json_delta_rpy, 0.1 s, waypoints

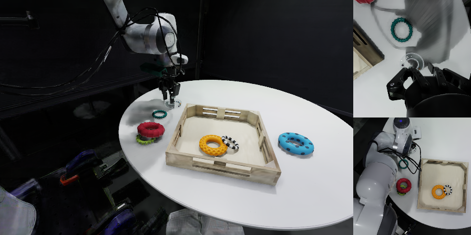R 619 242 23, 0 -1 -100, -3 100 -1, 47. Camera 169 -328 361, 57 64 -52, 75 -66 0

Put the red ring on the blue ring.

{"arm": {"position": {"x": -27.4, "y": -15.8, "z": 30.0}, "rotation": {"roll": 0.1, "pitch": 0.4, "yaw": 0.4}, "grip": 0.60}}
